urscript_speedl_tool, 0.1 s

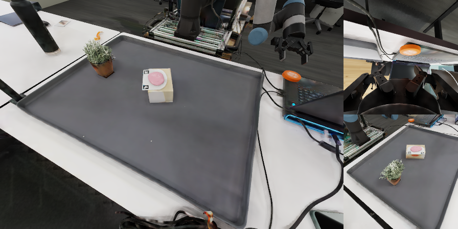R 526 319 530, -15 42 -89, 99 6 -14, 85. Camera 408, 2 80 59, 100 -3 0

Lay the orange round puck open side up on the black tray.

speedl(in_tool([0.014, 0.002, -0.009, 0.00, -0.03, 0.01]), a=5)
rq_move(0)
